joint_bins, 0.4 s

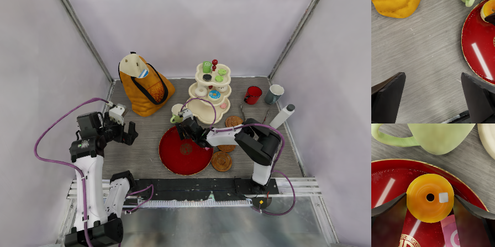R joints 53 109 54 15 21 16, 310 33 38, 71 37 -60, 46 -89 0, 62. L joints 15 44 51 -52 30 27, 217 289 220, 72 -32 -61, -42 -91 -1, 82. Camera -116 16 854, 50 2 -87, -1 -100 -2

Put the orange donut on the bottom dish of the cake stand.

134 112 146 91 133 132 159 128 128 128 128 128 128 246
